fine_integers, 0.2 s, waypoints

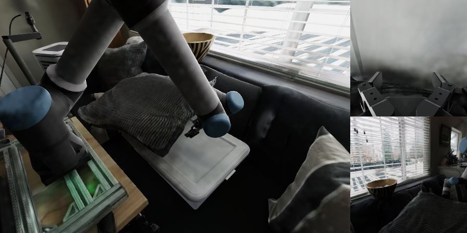R 499 -124 219, -12 62 -77, -95 -30 -9, 85. Camera 37 -537 781, 52 59 -61, 72 -69 -5
49937,-12392,21928,-21078,14965,6655,8486

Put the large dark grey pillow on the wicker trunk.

49712,-2495,21928,-21398,14696,7191,8500
